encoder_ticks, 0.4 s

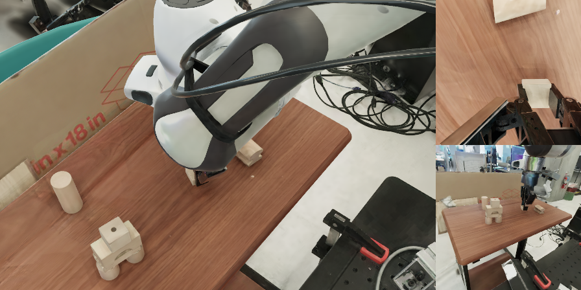R joints -5 24 4 -127 -5 153 -66, 555 -13 39, 2 -1 -100, -93 37 -2, 29. Camera 199 333 749, 41 -45 -79, -74 -67 0
1986,2324,2090,605,1993,3783,1295,29

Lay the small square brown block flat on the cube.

2033,2180,2158,603,2008,3630,1331,0
